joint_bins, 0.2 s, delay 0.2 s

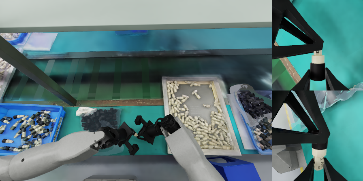R joints -22 -60 41 94 -28 -41 68, 474 -266 99, -14 66 -74, 82 -34 -47, 14. L joints 48 16 -77 -93 -31 23 58, 492 -224 112, 21 -47 -86, -63 61 -49, 23. Camera 398 -261 806, 45 1 -89, -1 -100 -2

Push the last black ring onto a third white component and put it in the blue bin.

128 128 128 129 127 126 128 79 129 128 127 128 127 130 128 49
